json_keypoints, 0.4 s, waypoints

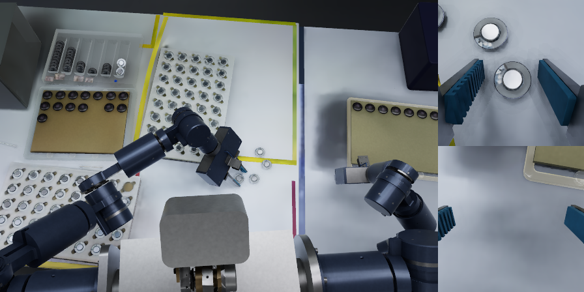R 308 -429 56, 29 0 -96, -2 -100 0, 91. L 349 -102 -12, -27 -50 -82, -88 48 0, 45. Camera -47 -12 1155, 40 -2 -92, -6 -100 0
{"right": {"points": [272.7, -429.1, 170.6, 308.5, -373.4, 56.1, 306.7, -484.8, 55.5]}, "left": {"points": [381.7, -41.6, 86.4, 320.7, -86.2, -12.3, 377.8, -117.4, -12.0]}}

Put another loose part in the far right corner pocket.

{"right": {"points": [272.1, -430.6, 169.3, 308.0, -375.1, 54.6, 306.0, -486.5, 54.2]}, "left": {"points": [381.8, -41.6, 84.3, 335.4, -94.2, -14.3, 363.1, -109.4, -14.2]}}
